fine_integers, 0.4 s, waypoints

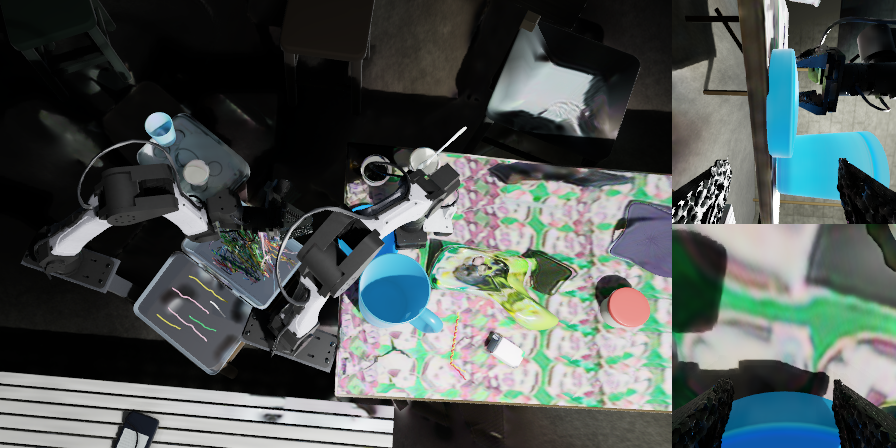R 305 -436 578, -4 1 -100, -92 -39 3, 65. L 252 -220 586, 24 -97 -6, 2 -6 100, 67. Camera -81 -404 1782, 28 10 -95, 32 -95 0
30529,-43606,57765,26076,-17266,-662,6488,25191,-21997,58553,16235,2057,1829,6684

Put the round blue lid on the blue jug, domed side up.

30156,-41055,58827,26122,-17446,-71,6400,25211,-21912,58448,16261,2072,1842,6598
